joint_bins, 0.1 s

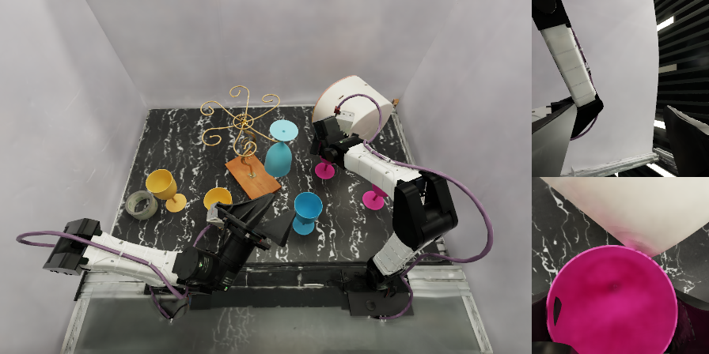R joints 24 97 69 -23 33 32, 412 -206 121, 71 -28 -65, -35 -94 2, 79. L joints -99 62 32 63 -61 -85, 86 -3 378, 81 -52 27, 2 48 87, 88. Camera -125 10 852, 51 2 -86, 0 -100 -3

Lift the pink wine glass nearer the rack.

132 122 132 115 133 138 210 128 128 128 128 128 128 255
